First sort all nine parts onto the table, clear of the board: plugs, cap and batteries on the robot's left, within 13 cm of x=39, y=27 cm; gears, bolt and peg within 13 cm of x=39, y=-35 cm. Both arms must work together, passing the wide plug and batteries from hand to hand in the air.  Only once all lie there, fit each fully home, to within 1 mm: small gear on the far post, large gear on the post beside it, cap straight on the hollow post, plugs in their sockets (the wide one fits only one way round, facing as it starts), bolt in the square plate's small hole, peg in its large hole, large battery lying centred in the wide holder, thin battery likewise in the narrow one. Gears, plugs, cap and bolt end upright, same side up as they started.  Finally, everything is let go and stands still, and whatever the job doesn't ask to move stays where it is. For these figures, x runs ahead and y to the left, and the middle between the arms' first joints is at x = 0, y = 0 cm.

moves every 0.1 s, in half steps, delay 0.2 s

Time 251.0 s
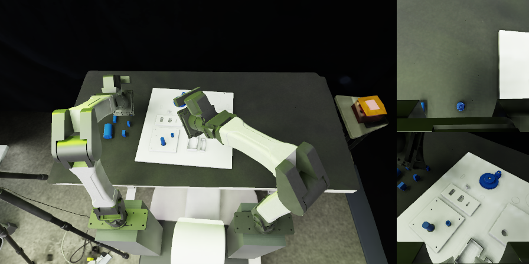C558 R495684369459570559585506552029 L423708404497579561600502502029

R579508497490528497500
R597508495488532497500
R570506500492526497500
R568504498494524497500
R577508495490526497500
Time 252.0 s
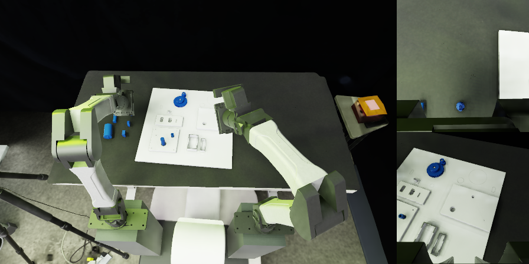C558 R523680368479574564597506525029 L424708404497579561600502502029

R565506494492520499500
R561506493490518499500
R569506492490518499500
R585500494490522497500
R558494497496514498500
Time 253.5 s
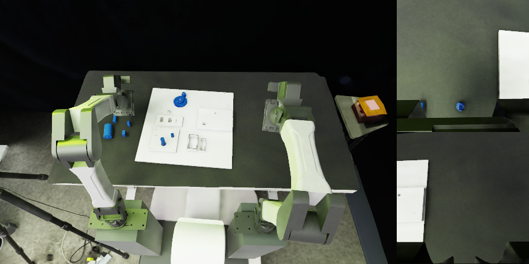C558 R564678365507580559599503485029 L424708404497579561600502502029

R523498508496506502500
R523498508496506502500
R523498508494506501500
R524498506494506501500
R521498508496506502500
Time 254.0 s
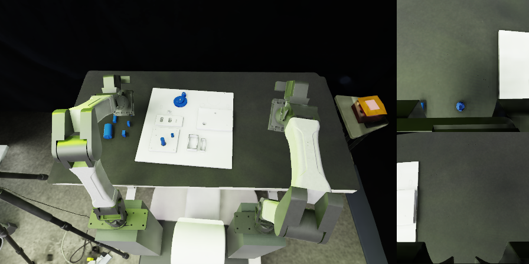C558 R568677364509581558598502481029 L424708404497579561600502502029

R515500509
R509500509
R507500509
R507500509
R507500509
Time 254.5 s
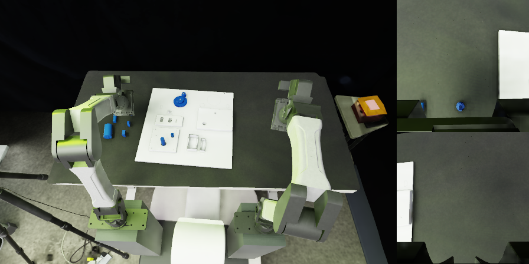C558 R570677364510581557598502479029 L424708404497579561600502502029

R507500509
R505500507
R504500504
hold
hold
hold
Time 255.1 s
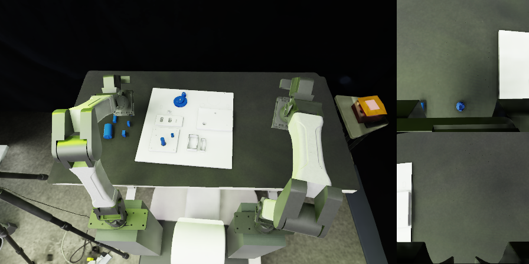C558 R571677365510582556598503478029 L424708404497579561600502502029

hold
L495500514
L492502525
L491498529
L491488535504498500500
L493480537504498500500
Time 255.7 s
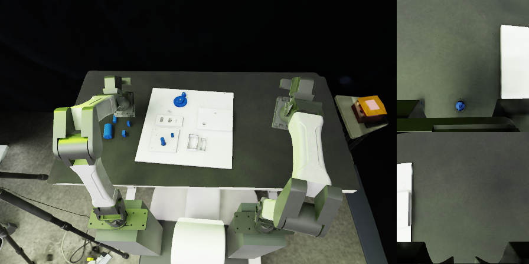C558 R571677365510582556598503478029 L424713404497582557600502502029

L497484534
L502492526500500500500
L500490520
L498490520502500500500
L498488520502500500500
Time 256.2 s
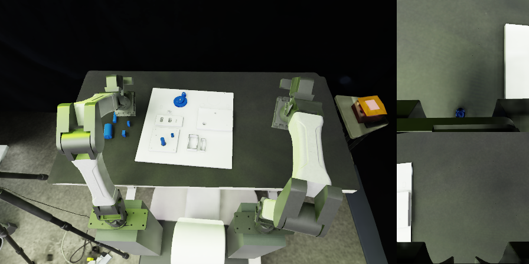C558 R571677365510582556598503478029 L423715406497583556600502501029

L498486520
L498486520
L498488518502500502500
L498488518
L498488518
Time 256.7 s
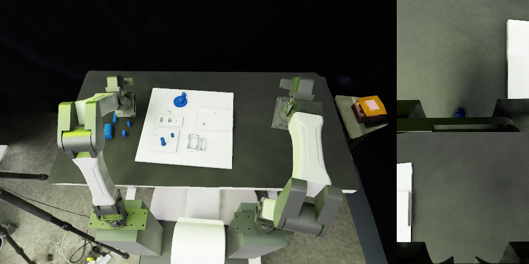C558 R571677365510582556598503478029 L423716406498584554600502501029

L498488518
L498488518
L499488516
L499488516
L499488512
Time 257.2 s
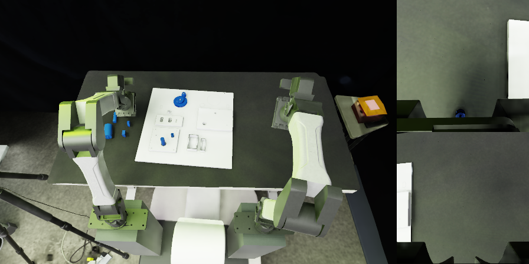C558 R571677365510582556598503478029 L423716407497584554600502501029

L499490508
L500492504
L500494502
L500496502
L500496500
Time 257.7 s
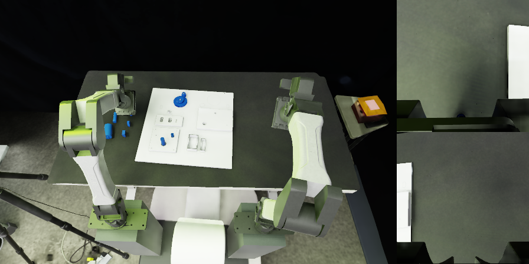C558 R571677365510582556598503478029 L423715408497584555600503502029

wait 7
L500496500500500500472
L500498500500500500472
L500498500500500500487
L500496500500500498491
L500496500500500500491
L500496502500500500491
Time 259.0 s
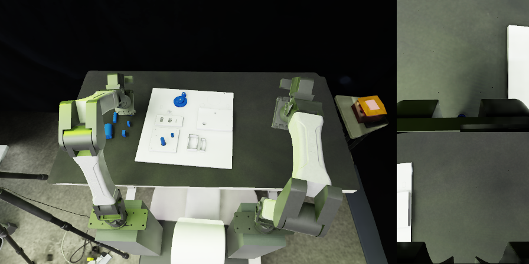C558 R571677365510582556598503478029 L423715408497584555600503502010

L502476502502502500491
L504458502502504500491
L532438505504512500491
L557420511508520501491
L583428516510526499491
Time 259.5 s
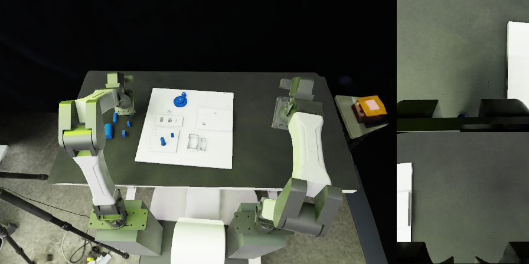C558 R571677365510582556598503478029 L424713406497586551600503500010

L589448514510526499491
L582472507506522499491
L580486501502520498491
L582488503504520496491
L580492505504520496491
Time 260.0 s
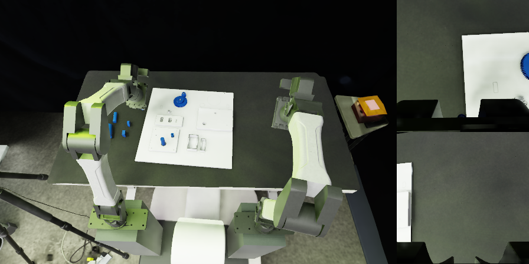C558 R571677365510582556598503478029 L441704408506584554599504484010

L576498503502518496491
L570502506500516498491
L562508506500514498491
L546518502496510498491
L534530499494508499491
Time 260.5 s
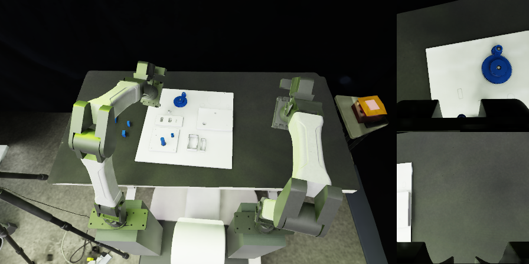C558 R571677365510582556598503478029 L457700409514581557596504471010

L528532501494506499491
L528530501494506499491
L526526502496506500491
L524524502496506498491
L518524502
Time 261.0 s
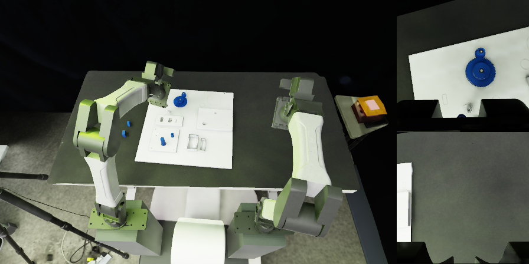C558 R571677365510582556598503478029 L463702409516582555594504466010

L514528503
L512534505
L510536505
L508534501
L506532497494502499491
